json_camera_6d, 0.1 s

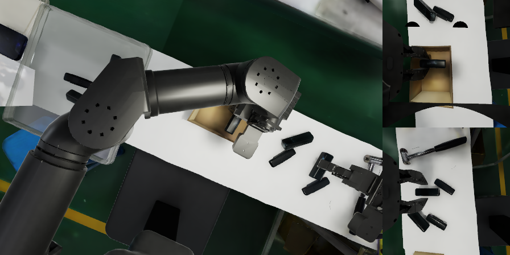R 444 131 671, 2 -6 100, -89 -46 -1, 49. L 158 -47 670, 1 -6 100, -87 -49 -2, 31. Camera 718, -1 5 -100
{"right": {"position": [0.444, 0.131, 0.671], "rotation": [-0.460, 0.886, 0.060, -0.888, -0.460, -0.008], "gripper": 0.049}, "left": {"position": [0.158, -0.047, 0.670], "rotation": [-0.487, 0.872, 0.055, -0.873, -0.486, -0.022], "gripper": 0.031}}

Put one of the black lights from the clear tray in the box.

{"right": {"position": [0.441, 0.130, 0.682], "rotation": [-0.460, 0.886, 0.056, -0.888, -0.460, -0.015], "gripper": 0.048}, "left": {"position": [0.158, -0.046, 0.677], "rotation": [-0.484, 0.874, 0.046, -0.875, -0.484, -0.017], "gripper": 0.000}}
